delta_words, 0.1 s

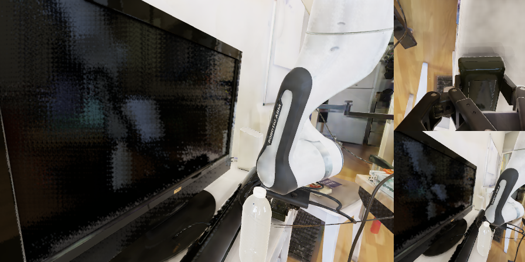R 281 381 564, 15 95 28, -85 -2 52, 52. Camera 410, 1 22 98, 100 -4 0

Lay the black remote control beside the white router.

R right 10 up 51 away 10 tipnear 1 close 40
